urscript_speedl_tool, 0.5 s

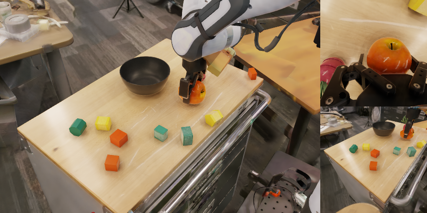R 103 665 809, 1 100 0, -48 0 -88, 88. Camera 686, 0 66 75, 100 0 0

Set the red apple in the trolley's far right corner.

speedl(in_tool([-0.001, 0.001, -0.001, 0.00, 0.00, 0.01]), a=5)
rq_move(128)
